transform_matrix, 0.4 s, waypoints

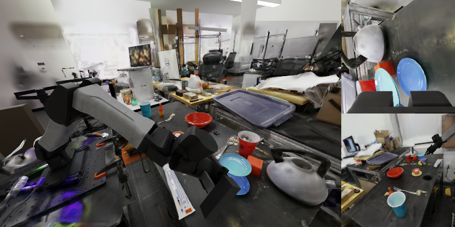R 517 -359 78, 76 -26 -60, -60 10 -80, 1. Camera 267 -546 419, 39 82 -42, 88 -47 -9
matrix: -0.268 -0.598 0.756 0.517 -0.960 0.096 -0.264 -0.359 0.085 -0.796 -0.599 0.078; gripper: 0.001

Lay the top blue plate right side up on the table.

matrix: -0.076 -0.599 0.797 0.537 -0.994 -0.021 -0.111 -0.199 0.083 -0.800 -0.594 0.129; gripper: 0.000
